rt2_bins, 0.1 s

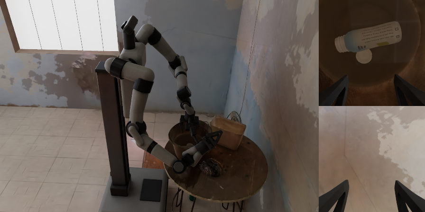R 503 -295 294, 74 56 37, 4 -59 81, 60. L 364 -101 139, -1 -9 -100, -100 1 1, 61. Base. Camera 304 -1325 1150, -7 82 -56, 100 9 0

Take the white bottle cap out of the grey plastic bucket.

0 129 127 128 128 128 128 87 129 127 127 129 128 128 83 128 128 128
